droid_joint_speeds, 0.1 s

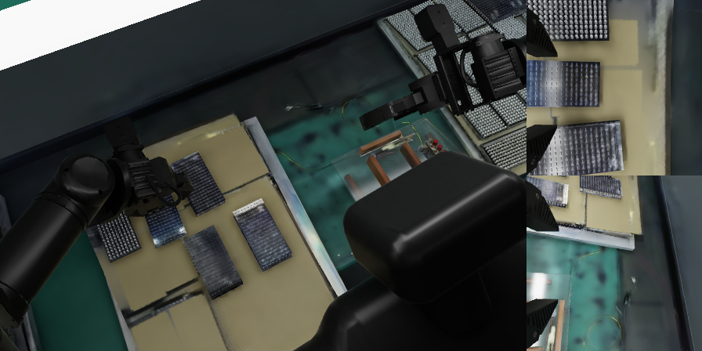R joints -112 -101 106 -144 -154 33 -55, 331 -228 221, 39 32 -86, 0 -94 -35, 80. L joints 78 125 67 -105 151 39 58, 452 196 89, 15 -1 -99, -12 -99 0, 80. Camera 24 212 1000, 37 -22 -90, -52 -86 0

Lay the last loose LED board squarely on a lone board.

[0.00, 0.00, 0.00, 0.00, 0.00, 0.00, 0.00, 0.25, 0.00, -0.04, -0.02, 0.01, -0.02, 0.01, -0.01, 0.25]
